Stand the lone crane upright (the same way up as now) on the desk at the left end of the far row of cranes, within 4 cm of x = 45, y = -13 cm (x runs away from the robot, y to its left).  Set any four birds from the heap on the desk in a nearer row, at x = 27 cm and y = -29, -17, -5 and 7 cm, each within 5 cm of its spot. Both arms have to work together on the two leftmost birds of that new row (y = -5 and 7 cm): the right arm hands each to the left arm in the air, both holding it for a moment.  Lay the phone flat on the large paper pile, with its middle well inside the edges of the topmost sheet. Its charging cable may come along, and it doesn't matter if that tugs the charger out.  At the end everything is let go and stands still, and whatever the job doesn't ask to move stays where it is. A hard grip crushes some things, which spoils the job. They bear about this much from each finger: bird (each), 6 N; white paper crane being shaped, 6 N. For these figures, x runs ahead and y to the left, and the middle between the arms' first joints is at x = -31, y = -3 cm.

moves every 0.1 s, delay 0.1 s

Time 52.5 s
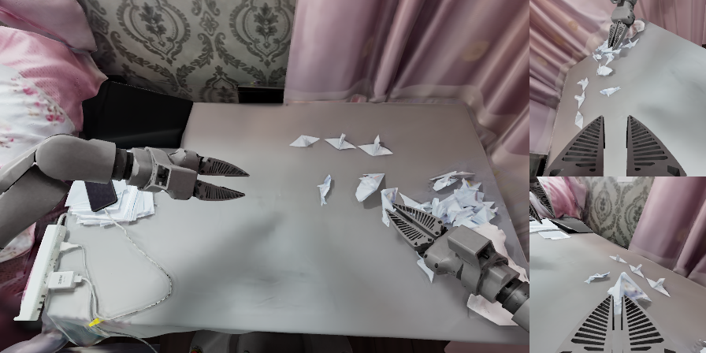C561 R564651316450542576576479562013e585610168 L479640326576563516476550417037e376573238

R465496510505488496500
R464496509506487496500
R467495509506488495500
R466495510505488495500
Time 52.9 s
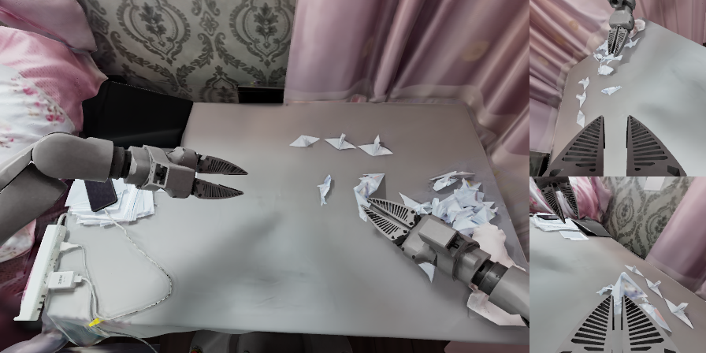C561 R550651319441541569563471572013e587611176 L479639327576563516476550417037e376572238

R464496510505487495500
R467495510506488496500
R467494510506488496500 L510501501
R464495510505488495500 L520503501e505502507
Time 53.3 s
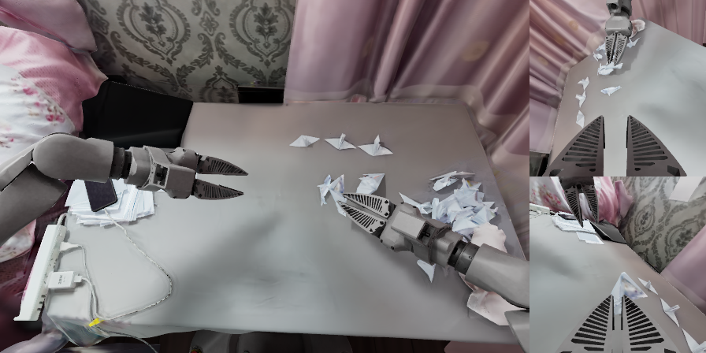C561 R534651322431542559546462580013e587612186 L480639326576563516476550417037e377572239

R467494511505488495500 L522505502
R471494510505489496500 L521504504
R477494509505491497500 L521505504
R480494507504493498500 L519504503
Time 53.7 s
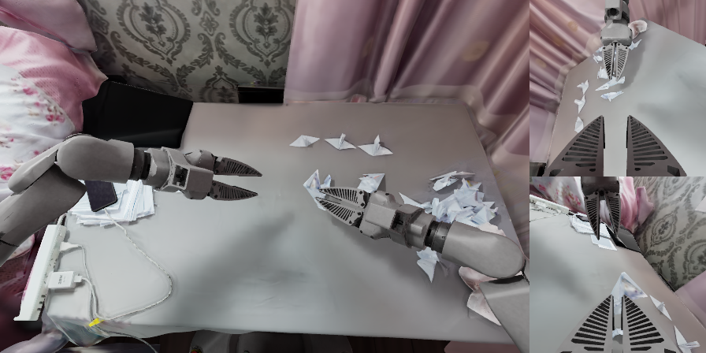C561 R522651325426543551532456584013e587613196 L489641327576563516476550417037e379574242

R483496505503494498500 L516503502
R486497504503495498500 L513503502
R490497503502496499500 L509503502
R491498501502497499500 L507503502
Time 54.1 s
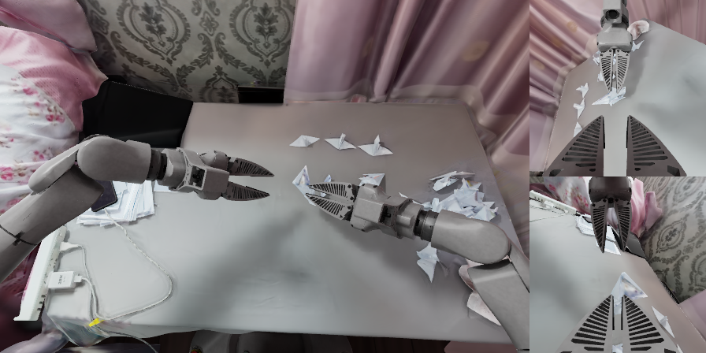C561 R518650327424543548526453584013e586613201 L495642327576563516476550417037e381576244

R491498501502497499500 L505503502
R491499501501497499500 L505503502
R492499501501497499500 L505503502
R492499501501497499500 L505503502
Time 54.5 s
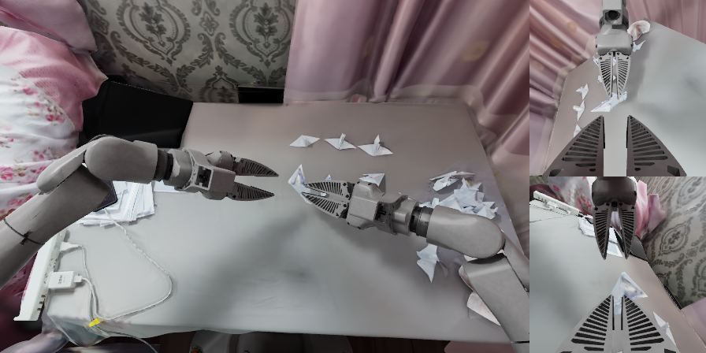C561 R515650328423543546524452584013e585613203 L497642327576563516476550417037e383577245

R492499501501497499500 L505503502
R494499500 L503502501
R496499499 L500502501
R497500499 L499502502
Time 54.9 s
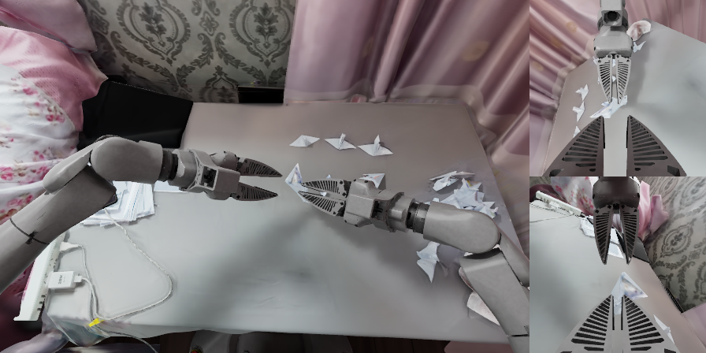C561 R514649328422544545522452585013e585613205 L499642327576563516476550417037e383577245

R497500499 L499502502
R497500499 L499502502
R497500498 L498503501
R498500499 L499502501
hold
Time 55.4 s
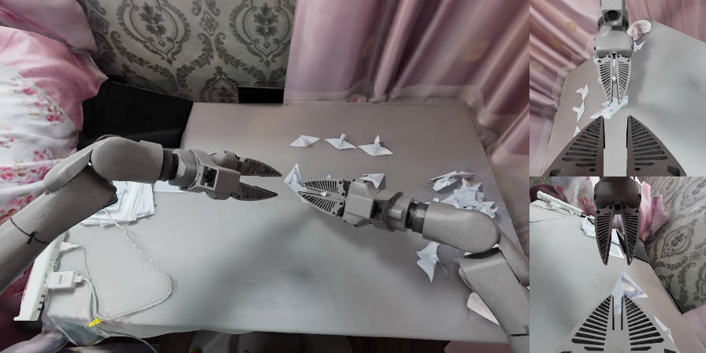C561 R513649328422544545521451585013e584613205 L498643327576563516476550417037e383577245

hold
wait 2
L504504502
L508508503499501499500
L512510504499501499490
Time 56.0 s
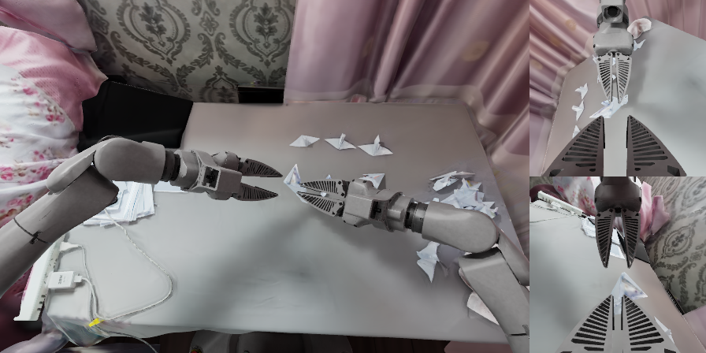C561 R513649328422544545521451585013e584613205 L499644328576563516476550417037e384578246

L515511504500502499490
L511505502
L510503502
L511505503
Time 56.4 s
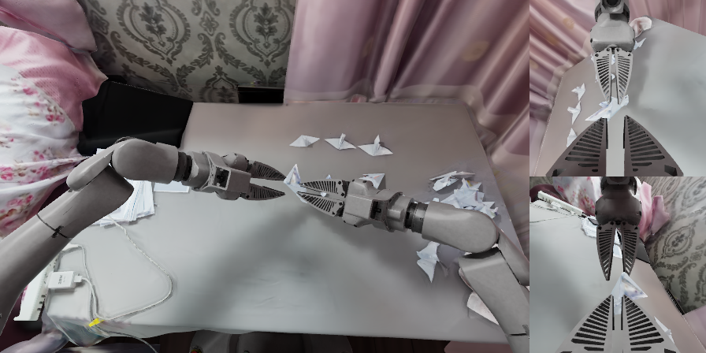C561 R513649328422544545521451585013e584613205 L503649329576563515475549416027e389580249

L511505502
L508501501
L506501500
L506502501
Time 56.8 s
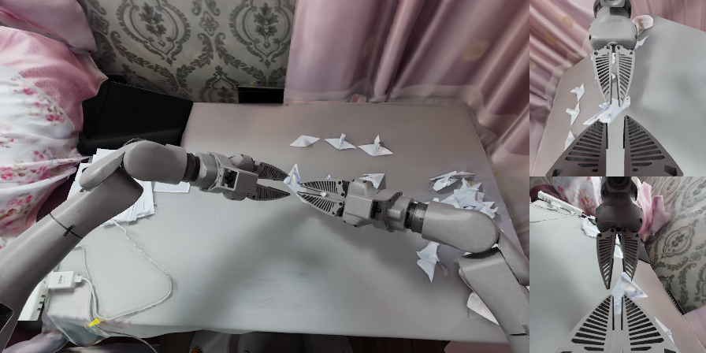C561 R513649328422544545521451585013e584613205 L506651330577563514475549417027e391581250

L506502501
L506501501
L505501500
L505500500500501499492
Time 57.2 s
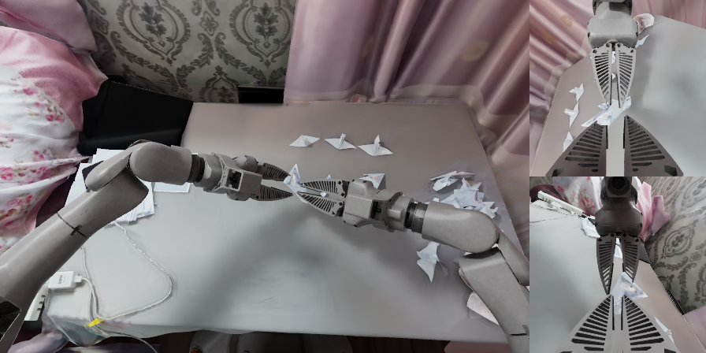C561 R513649328422544545521451585013e584613205 L508653330577563514475549416027e392582251

L505500500500501499492
L504499500
L502498499
L501498499500500500493
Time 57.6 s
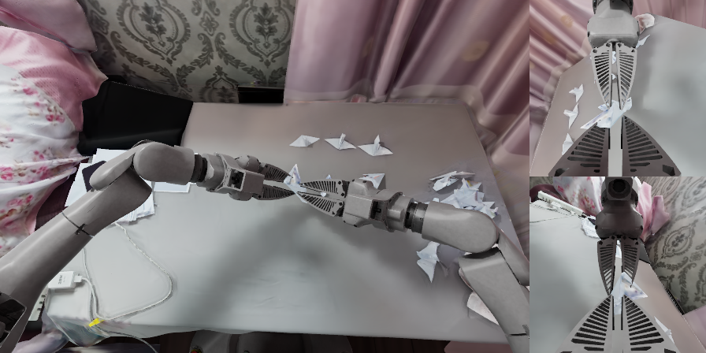C561 R513649328422544545521451585013e584613205 L509653330577562514476549416019e393583252

L501499499500500500493
hold
hold
hold
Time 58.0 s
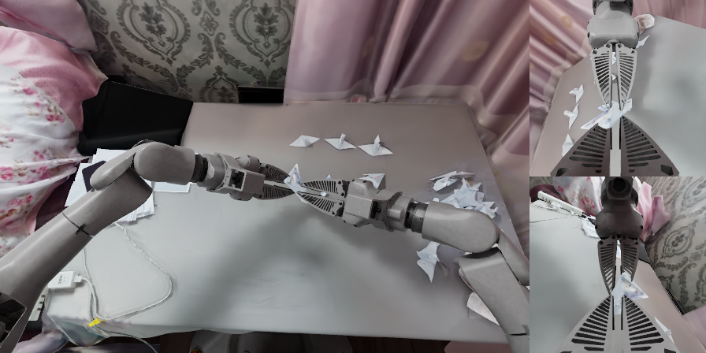C561 R513649328422544545521451585013e584613205 L509653330577562514475549416013e393582252

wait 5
R500500500500500500513
R500500500500500500513
R500500500500500500508
hold
R507496497
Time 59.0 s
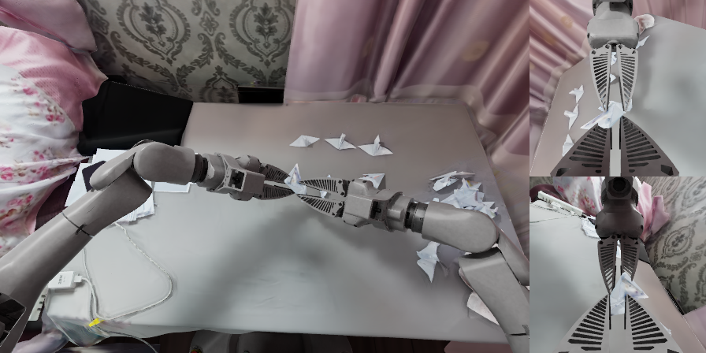C561 R513649328422544545521451585024e585613204 L510653330577562514475549417013e393582252

R513493493
R521489490500502500500
R524490488500504501500
R526494491498509502500 L492498501498496499500
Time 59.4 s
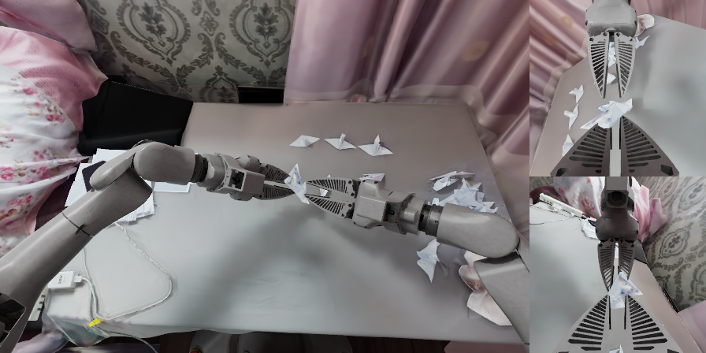C561 R518645325422543546522450584024e587612201 L510653330577562514475549416013e393582251

R527497495497514504500 L484497502495492499500
R526500497496517505500 L475499503492487499500
R526503498496518505500 L470501503490485499500
R526503500496519506500 L467506502490484499500
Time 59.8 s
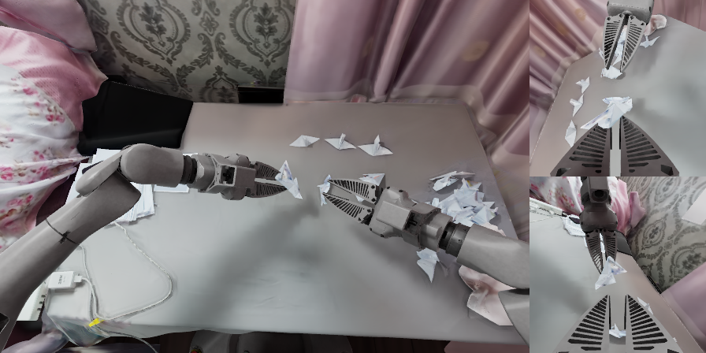C561 R531642325432540562544454577024e588611187 L501651332575563520491541409013e388582246

R526504501496519506500 L467508502490484498500
R527504501496519506500 L468512501489484498500
R527504502496520506500 L468513502489484499500
R527504503496520506508 L470514501489484499500
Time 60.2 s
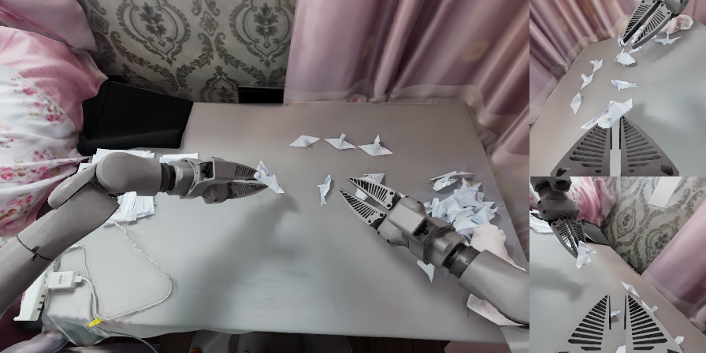C561 R540642326446538575564460566024e584613177 L490654334572564528511529405013e382582240

R528504504496519506508 L470514501490484499500e494506484
R529504504496519505509 L472517501490484498500e496508485
R529504504497520505506 L475521498489484498500
R529503505497520506508 L478523499489485498500
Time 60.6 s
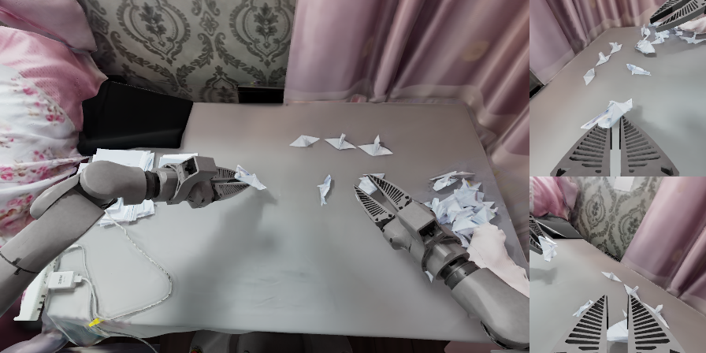C561 R553642329468537587584469544034e575615170 L477660336565568536537513408013e380584234

R528505505496520506506 L480524500489485498500
R527505505497519506508 L486524500491487498500
R527503506498519505506 L491522499494490499500
R527503507497519505508 L496515499496495499500
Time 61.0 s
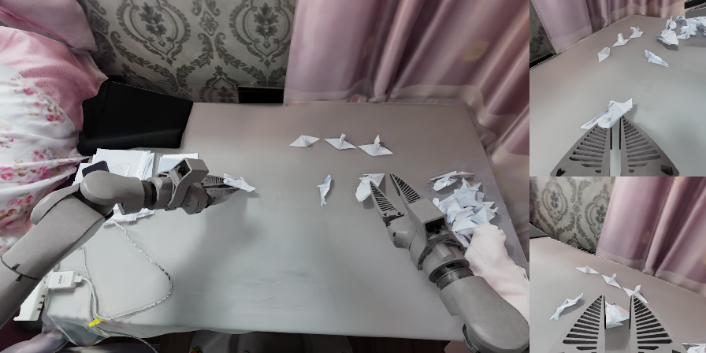C561 R563644331487539591594476523042e566618169 L470668337559571539552503415013e380586232

R527502507497519506506 L500509499
R527502508498520506507 L501503500
R526503508498520505506 L503500499
R526502508497519505506 L502500499500500499515
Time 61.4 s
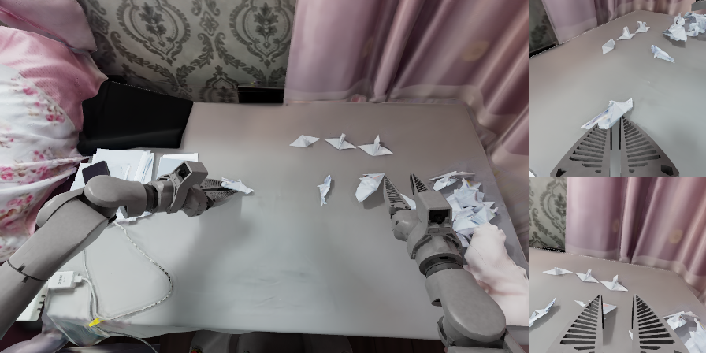C561 R575646334513542590599484494051e551622176 L469671337558572539555501416013e381588232

R526502508497519506500 L502500499500500499515
R525503508498519506500 L503499500500500499508
R524505508498519506500 L503499500
R524505508497519506500 L503499500
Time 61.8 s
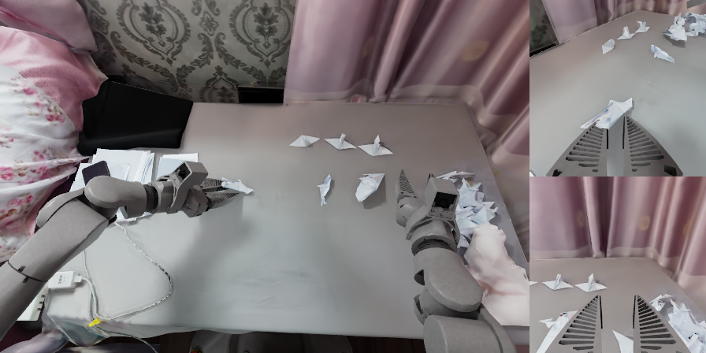C561 R587647336533547582594491467054e537623189 L469671337558572539555500417025e381588232

R523504508497519506500 L501499500
R524504508498519506500
R525505508498519506500
R524506508498519506500
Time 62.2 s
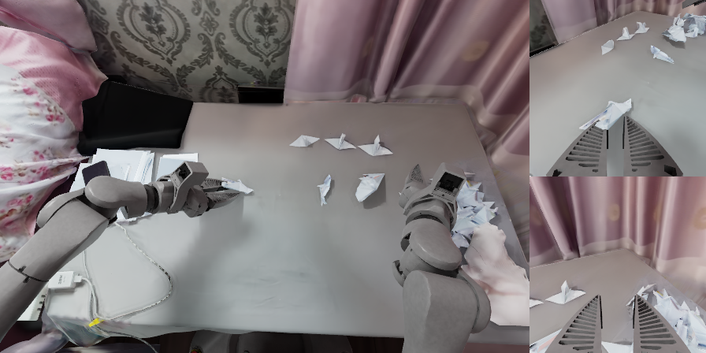C561 R596649338548552571584495446054e526620203 L469671337558571539555500417025e381588232

R523505509498519506500
R521504510498518506500e493484543
R517502510499515505500e501487537
R517500507499511503500
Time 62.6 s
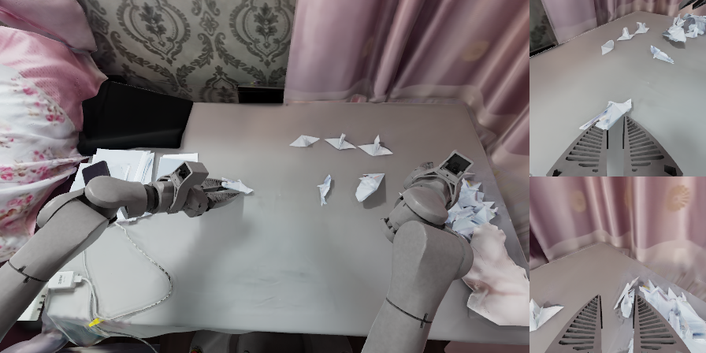C561 R607652340561559553566499425054e520612221 L469671337559571539555500417025e381588232

R512501506499510503500
R510502506500509502500
R509501505500507502500e504493516
R509502502499506502500e506496513
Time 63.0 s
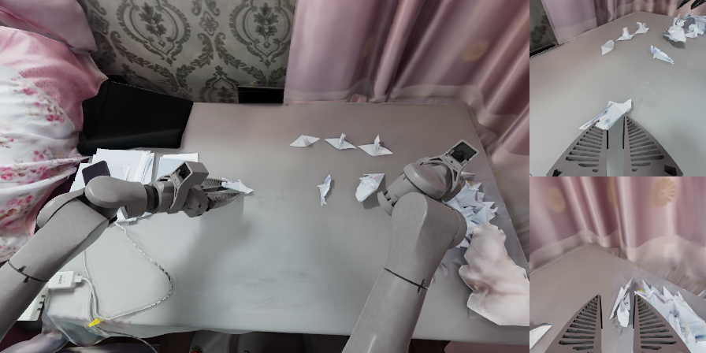C561 R610653342565561545557500418054e519608230 L469671337559571539555500417025e381588232

R509501501499506501500
R506501501500504501500
R505502501500503501500
R507503500500504501500
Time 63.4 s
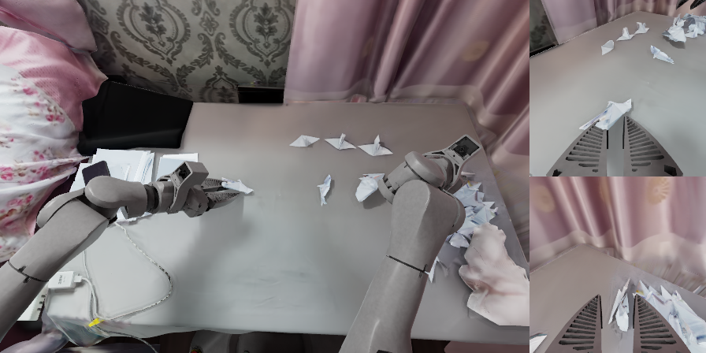C561 R613654343567563541552500415054e521606234 L469671337559571539555500417025e381588232

R506502500500505502500
R505502500499504501500
R502501501
R502501499
